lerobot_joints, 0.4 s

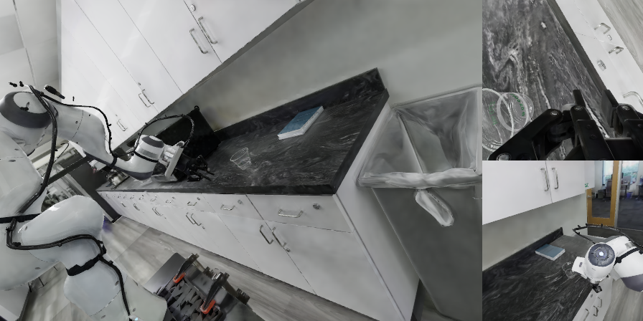R joints 65 23 -30 -123 -32 140 4, 516 253 80, 33 -41 -85, -75 44 -50, 25. Camera 120 -692 382, 50 81 -30, 62 -58 -53
{"j1.pos": 64.6, "j2.pos": 22.9, "j3.pos": -29.7, "j4.pos": -123.5, "j5.pos": -31.7, "j6.pos": 139.5, "j7.pos": 4.0, "grip.pos": 28}

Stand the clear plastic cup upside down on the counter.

{"j1.pos": 55.7, "j2.pos": 30.5, "j3.pos": -19.9, "j4.pos": -117.9, "j5.pos": -56.6, "j6.pos": 133.2, "j7.pos": -16.3, "grip.pos": 28}
